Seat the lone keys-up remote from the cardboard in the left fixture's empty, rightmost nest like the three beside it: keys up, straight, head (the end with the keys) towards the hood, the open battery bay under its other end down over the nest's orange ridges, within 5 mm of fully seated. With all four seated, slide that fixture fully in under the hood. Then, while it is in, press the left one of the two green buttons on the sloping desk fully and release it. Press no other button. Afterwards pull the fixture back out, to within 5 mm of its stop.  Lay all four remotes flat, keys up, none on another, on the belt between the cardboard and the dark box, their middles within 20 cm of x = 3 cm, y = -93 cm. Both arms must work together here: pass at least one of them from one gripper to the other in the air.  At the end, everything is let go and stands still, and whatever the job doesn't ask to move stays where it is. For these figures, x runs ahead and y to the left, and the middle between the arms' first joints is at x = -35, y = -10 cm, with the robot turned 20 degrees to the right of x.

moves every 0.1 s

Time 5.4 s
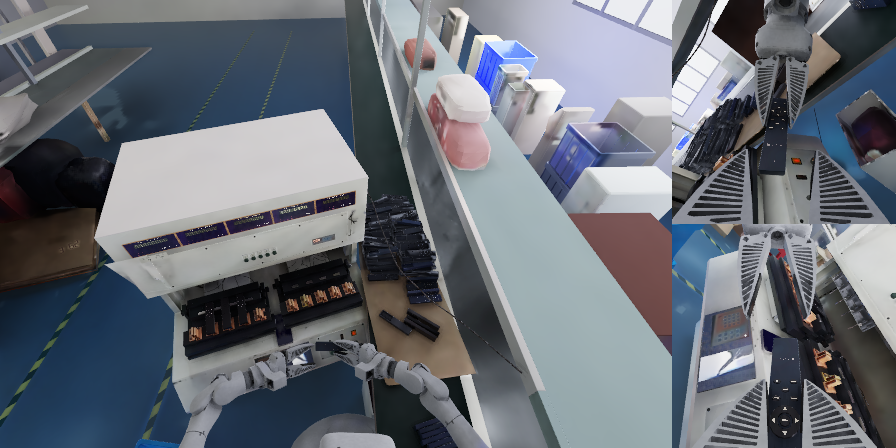C546 R492807374421539547500423564035e590761256 L473804366581536545503576435066e392739256

R495499495 L529511527503503503500
R498500498 L524509520
R499500498 L516507516
R499500498 L508505509
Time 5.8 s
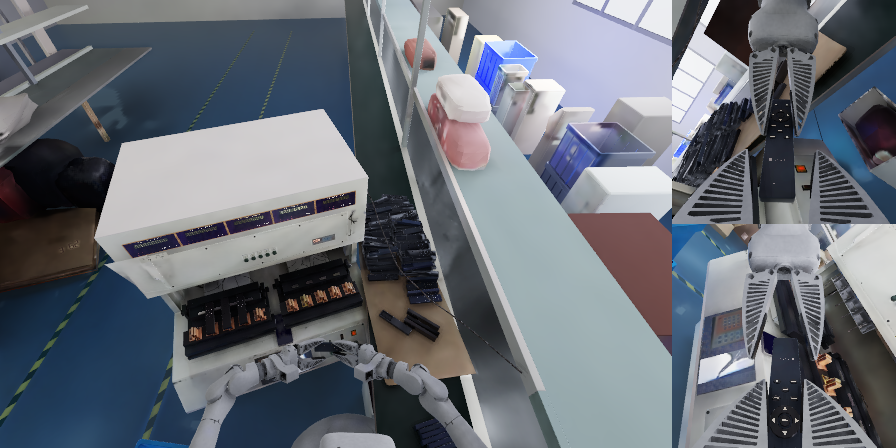C546 R492807373421539547500423564035e590761256 L482807372582536544501577436066e396744263

R499500498 L502503505
L500503503
L500503502
L500503501
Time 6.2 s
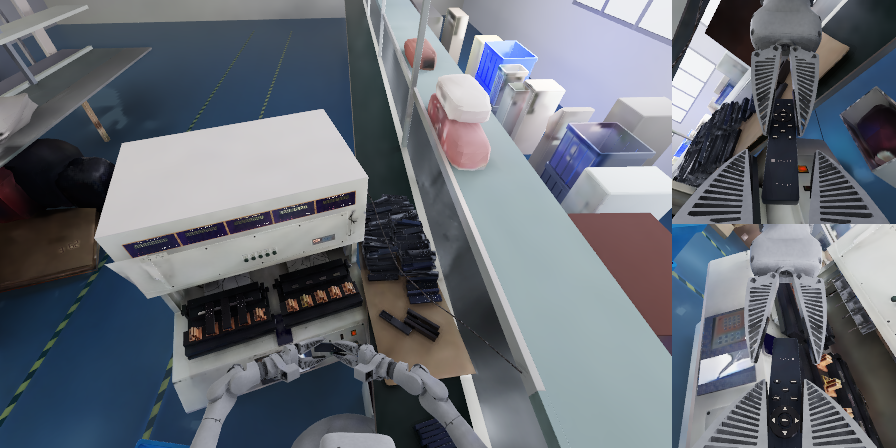C546 R492807373420539547500423564035e590761256 L482807373582536545501577436066e396744263

L500503501
L500502501
hold
hold
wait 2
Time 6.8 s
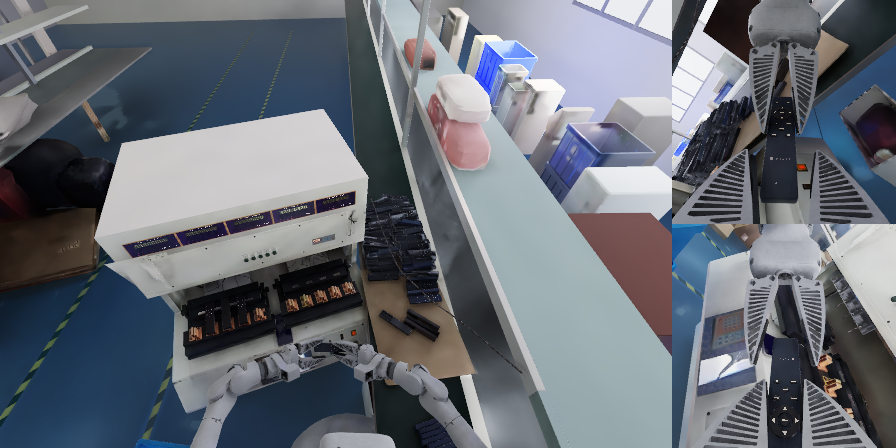C546 R491807373420539547500423564035e590761256 L482808373582537545501577436066e396744263

L500500502499501500482
L500500503498501501482
L498498503498500500460
L499497502499500500460
